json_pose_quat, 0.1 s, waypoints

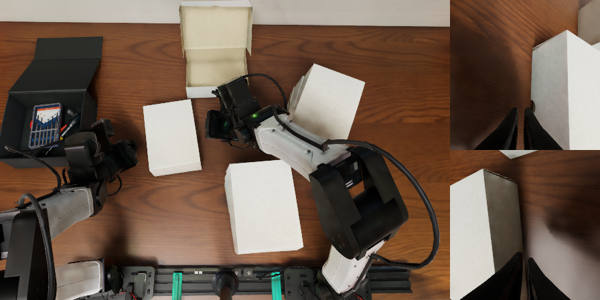R 377 33 59, 25 51 -82, 11 -86 -50, 3. L 332 234 39, 69 -27 -67, 18 -83 53, 4. Camera 66 13 790, 33 -3 -94, 1 -100 3
{"right": {"position": [0.377, 0.033, 0.059], "rotation": [0.266, -0.954, -0.019, -0.137], "gripper": 0.003}, "left": {"position": [0.332, 0.234, 0.039], "rotation": [0.226, 0.893, 0.189, 0.341], "gripper": 0.004}}

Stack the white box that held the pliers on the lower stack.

{"right": {"position": [0.375, 0.042, 0.042], "rotation": [0.264, -0.954, -0.048, -0.134], "gripper": 0.004}, "left": {"position": [0.334, 0.225, 0.037], "rotation": [0.225, 0.893, 0.184, 0.343], "gripper": 0.003}}
